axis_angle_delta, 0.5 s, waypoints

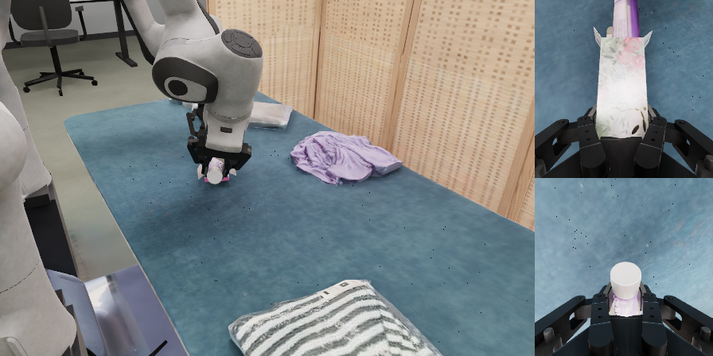R 395 8 75, -3 43 -90, -90 38 21, 29. L 462 188 43, -17 -47 -87, -94 33 1, 53. Camera 117 -770 517, 40 77 -49, 89 -46 0

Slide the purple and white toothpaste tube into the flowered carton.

right position: 1.9 3.7 -2.4; rotation: 0.06 -0.99 0.14 9.9; gripper: 0.0
left position: 0.0 0.0 0.0; rotation: -0.06 0.48 -0.87 0.2; gripper: 1.4
